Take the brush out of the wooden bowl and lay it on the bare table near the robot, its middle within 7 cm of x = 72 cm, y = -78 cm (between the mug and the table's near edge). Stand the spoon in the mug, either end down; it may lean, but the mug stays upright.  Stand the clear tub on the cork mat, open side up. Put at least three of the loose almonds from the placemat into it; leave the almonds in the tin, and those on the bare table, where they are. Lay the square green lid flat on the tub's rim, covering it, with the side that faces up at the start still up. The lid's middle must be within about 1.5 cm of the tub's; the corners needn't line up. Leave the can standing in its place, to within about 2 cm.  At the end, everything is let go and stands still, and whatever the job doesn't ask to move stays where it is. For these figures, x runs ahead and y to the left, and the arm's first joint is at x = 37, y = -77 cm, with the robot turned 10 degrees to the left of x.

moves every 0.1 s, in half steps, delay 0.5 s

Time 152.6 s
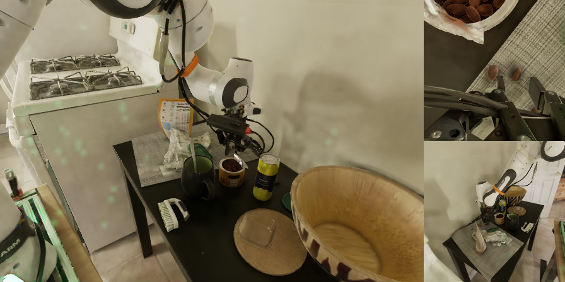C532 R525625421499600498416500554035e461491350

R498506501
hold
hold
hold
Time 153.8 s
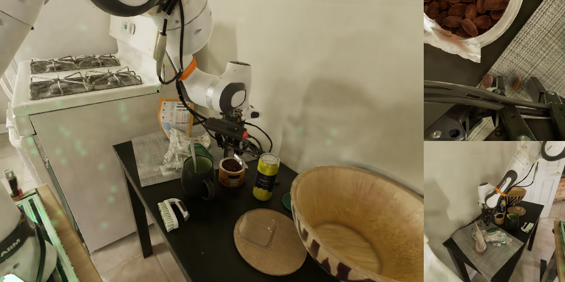C532 R524627420500600499417501555035e461491349

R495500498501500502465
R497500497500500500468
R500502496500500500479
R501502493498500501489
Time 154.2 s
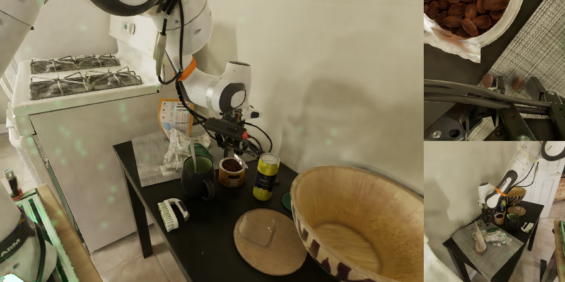C532 R524627420500600500417501555035e461490349

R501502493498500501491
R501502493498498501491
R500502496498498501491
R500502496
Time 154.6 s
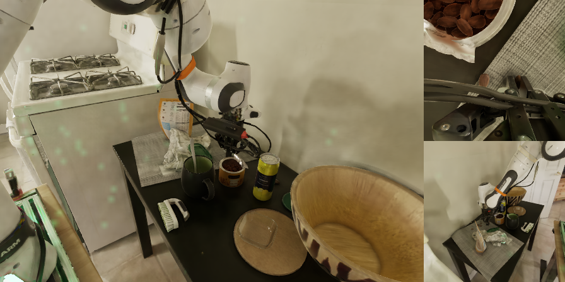C532 R523627420500600500417500556010e460490350

R498502496
hold
hold
hold
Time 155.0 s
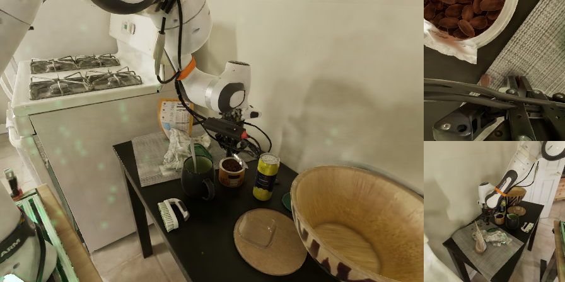C532 R524627420500600500417500556010e460489349

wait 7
R498474496498500501491
R498448496
R498404496498514501491
R499360503499526498491
R498342496500542496491
R493340488500552496491
R490370461500556496491
R490398437498558496491
R490432418498556496491
R493452408500554496491
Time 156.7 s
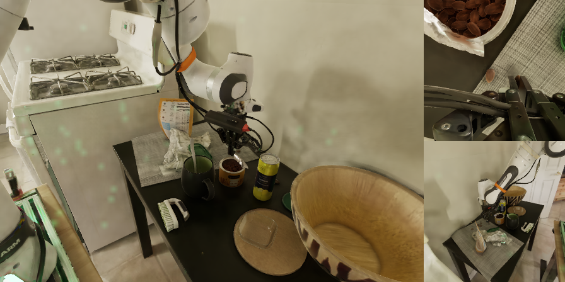C532 R525615419501600499422501563010e456484347

R490466422500546496491
R491472426502542495491
R494476427504542494491
R496480428506540493491
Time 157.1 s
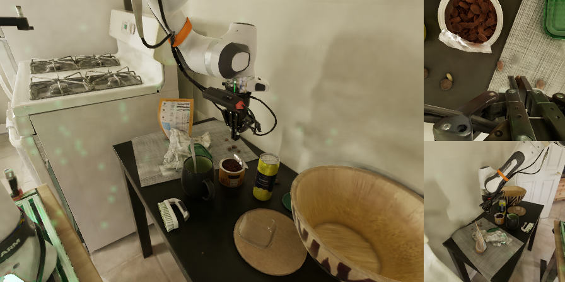C532 R526599412503600498441504581010e449475342

R501482422506540493491
R501484418508542493491
R502484421508540493491
R502488421507542491491
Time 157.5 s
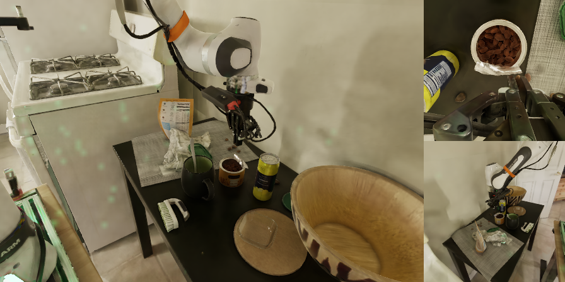C532 R526597398504600495460506591010e445470337

R502492421505542491491
R502494426505540491491
R504498425505540491491
R507502422505540491491
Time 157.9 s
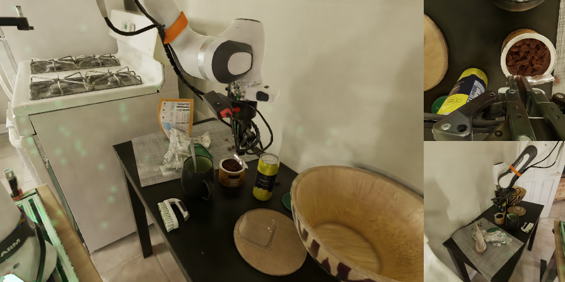C532 R527598386505600494475507597010e442467333

R507504426504538490491
R508510425504538490491
R508516425504540490491
R510516429504538490491
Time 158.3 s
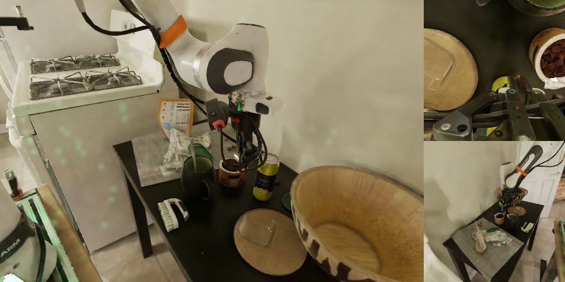C532 R527599371506600494497506600010e440464329

R511522426504538490491
R515524427504538490491
R516526429503536490491
R519538445503530490491
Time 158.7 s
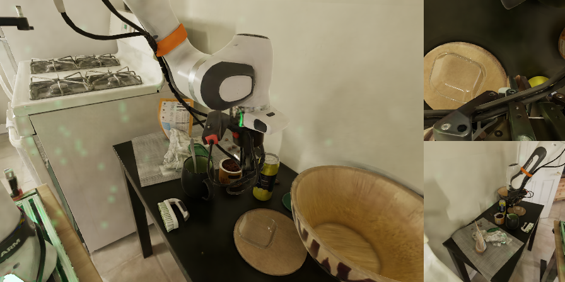C532 R528603358507600494517505598010e440464326

R520544464501522491491
R520548481501514493491
R520544492500510496491
R523538499500508496491
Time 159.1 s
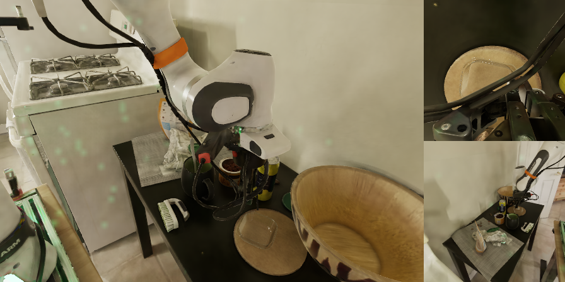C532 R528608345509599494535502594010e441464324

R524530505502506495491
R525524509502504495491
R526520511
R526518511
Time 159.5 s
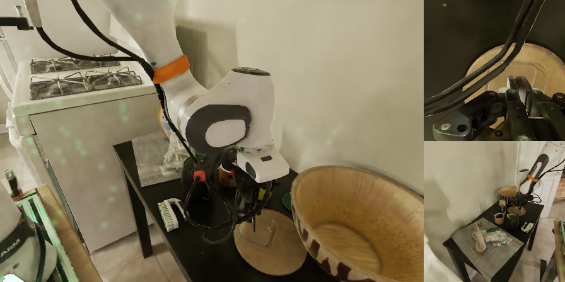C532 R528614339510599493543502590010e444466324

R527518513
R528518515
R528514515
R526508515
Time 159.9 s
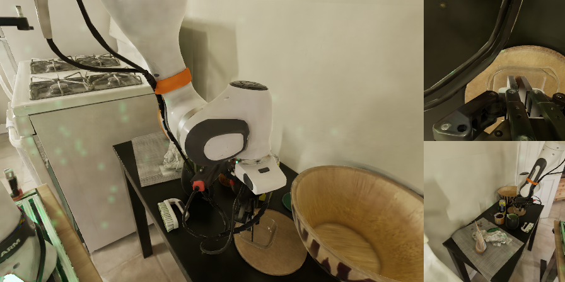C532 R528619337511599493544502590010e448468326

R526504517
R525500518
R525498518
R525498518
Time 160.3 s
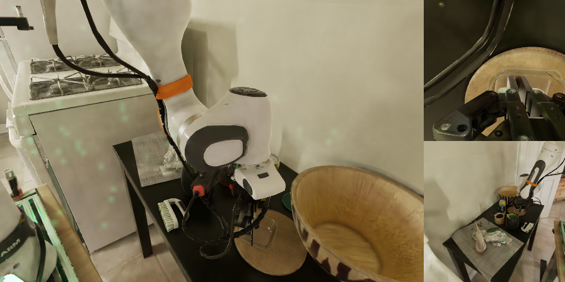C532 R528621337511599493544502590010e449469326

R519500516
R513502510
R507504506
hold
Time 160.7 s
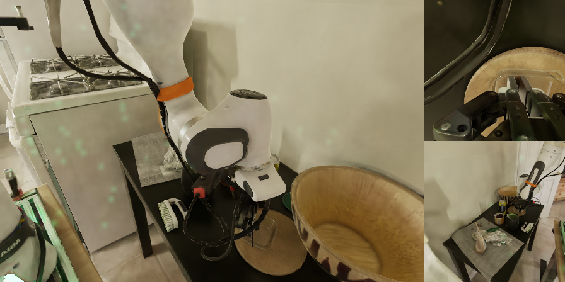C532 R529622337511599493544502590010e450470327

hold
hold
hold
R497496499
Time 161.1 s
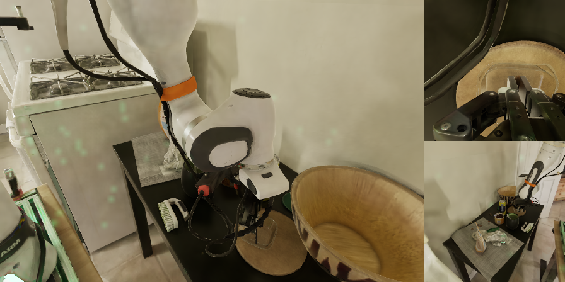C532 R532622339512599494545500589010e451470327

R497496499
R497496499
R497496499
R497496499
R497496499
R497496499
R497496499
R497496499
R497498499
hold
R497498499
R495500498
R496500500500500500514
R497500499500500500513
R497500499500500500513
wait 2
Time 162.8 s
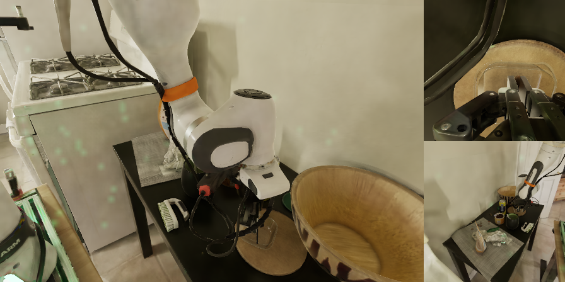C532 R532622339513599494545500589010e452471327

hold
hold
hold
hold
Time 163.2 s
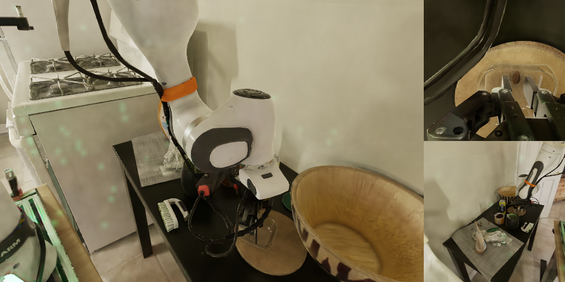C532 R531622339512599494545500589023e451470326

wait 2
R499474503
R495448504
R487424536498484501500
R476408562497472503500
R469416584496460506500
R467432593494454507500
R470454579494458507500
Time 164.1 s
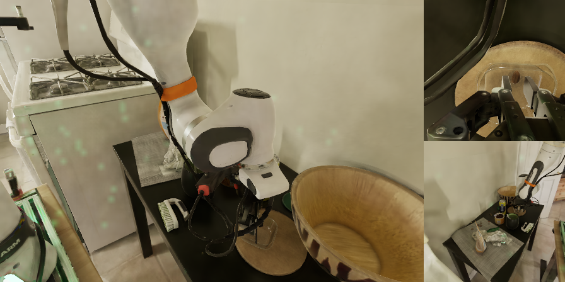C532 R532620339513599494546499589023e449469326

R475466575493458505500
R481470575493456505500
R488472570493458505500
R491470577493456505500
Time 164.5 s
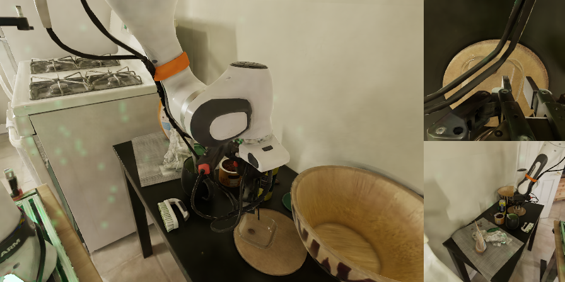C532 R530608350514599497533499594023e442465325

R495468582493456505500
R495472578493458505500
R497474581493458505500
R496476586493456505500
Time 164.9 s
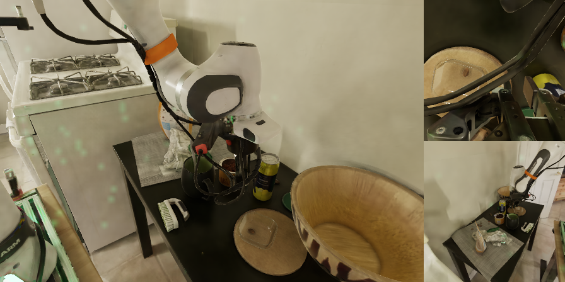C532 R526603362514599499514499599023e438463325

R498480581493460505500
R501484588493458503500
R506488593493456503500
R509498574493464505500
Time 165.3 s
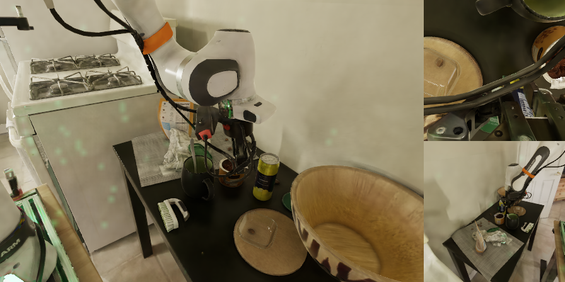C532 R525599374514599500495501600023e436462326

R512504566493468505500
R513508559493472505500
R513512575493466503500
R511516591493460503500
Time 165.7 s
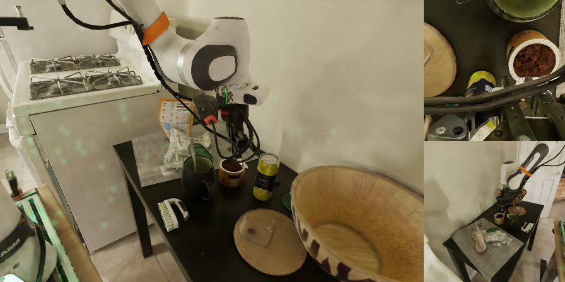C532 R523594386514599502476502597023e436463328

R511516584493462503500
R510524589493460503500
R513530590493458503500
R514530583492460501500
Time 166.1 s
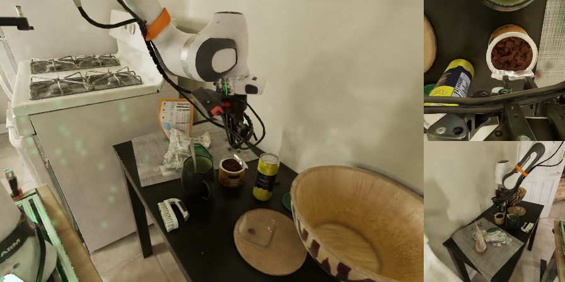C532 R523593394514599502463503593023e438464331

R512538588492458501500
R510542593492456501500
R510542587492458501500
R508546589494458500513
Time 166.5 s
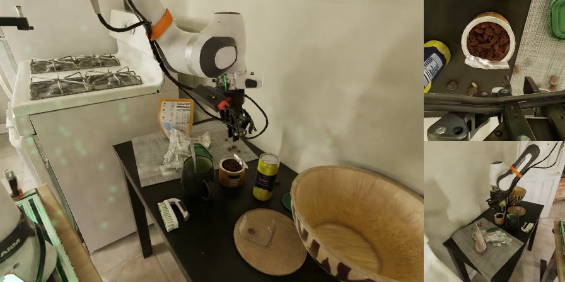C532 R523594407513599504447504585023e441467336

R509548591494456500513
R509548585494460500510
R508550589494458500500
R508552594493456499500
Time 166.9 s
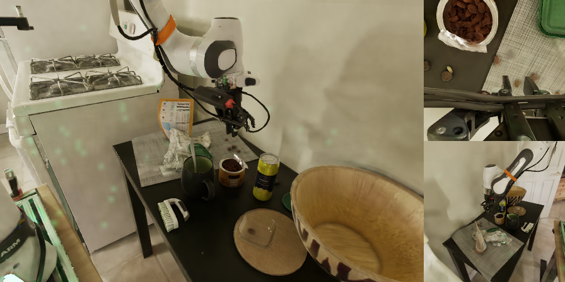C532 R523598418513599505432505573023e445472341

R508550588493458499500
R509552591493458499500
R508556594493458499500
R510552589493460499500
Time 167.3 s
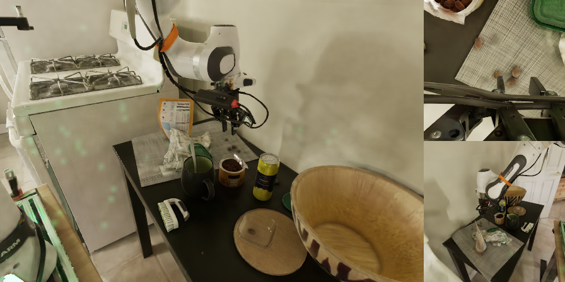C532 R522603430512599507419506559035e449478347

R512560577494466500500
R514564561496474500500
R517564547496480500500
R518560538496482500500
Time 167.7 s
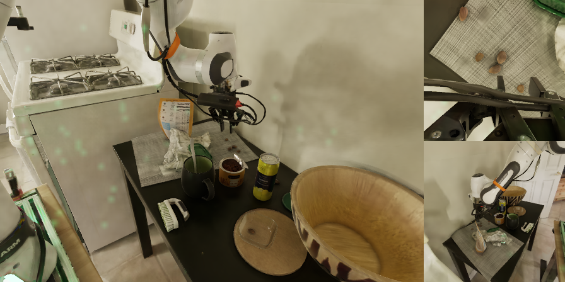C532 R521609441512599508410508542035e453485352

R515544531496486500500
R514538524497490499500
R512534519497494499500
R511532515
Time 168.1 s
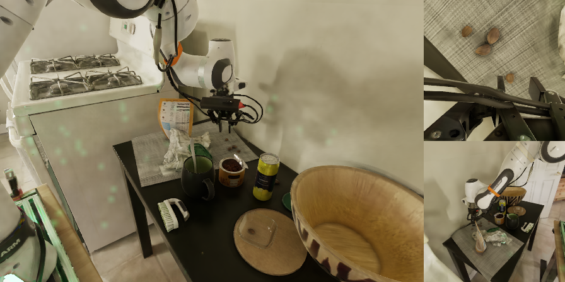C532 R521616450512599509405509530035e456493357

R511532515
R511532515
R512532514
R512532514
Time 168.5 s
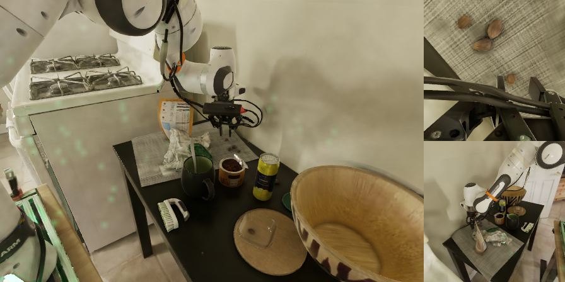C532 R522621452511599508404509526035e458498360

R512528513
R512522513
R512516513
R512514513
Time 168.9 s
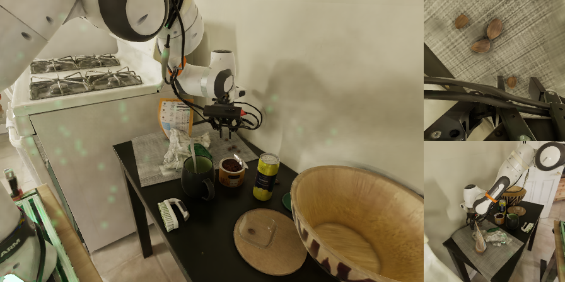C532 R522623452511599508404508526035e459500361

R511512511
R509514511
R508514510
R505510507
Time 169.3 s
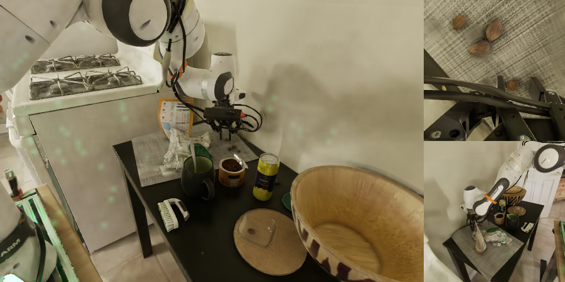C532 R522625453511599508404508526035e459502361

R503506503
R502504499
R501502497
R500502496
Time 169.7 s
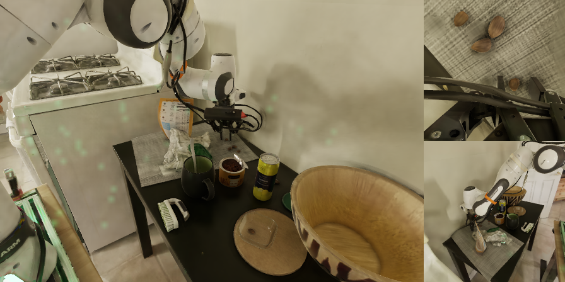C532 R523626454511599508404509525035e460503362

R500502494
R500502494
R500502494
R500502494
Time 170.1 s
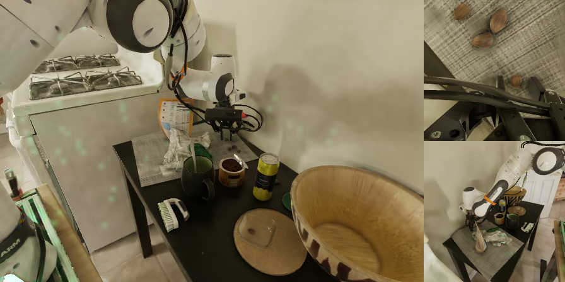C532 R523626455512599508403510524035e460504362

R500502494
R500502494
R500502494
R498502494
R498502496
R498502496
R498502496498500501465
R498502496498500501465
R498504496498500501468
R499504498500500500479
R502502499502500499489
R502502499502500499489
R502502499502500499489
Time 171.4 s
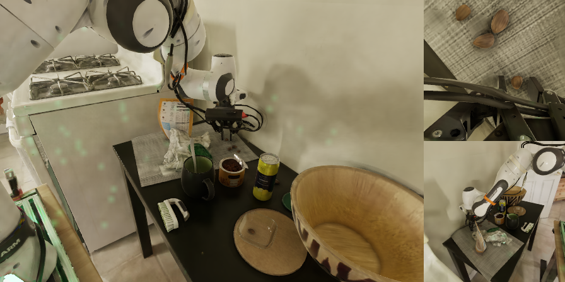C532 R523626454512599507403510524022e460504362

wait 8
R498476494503502501490
R497450488
R498424453503518501490
R496396422503532503490
R492392402504542505490
R487398393505546507490
R480412398507546506490
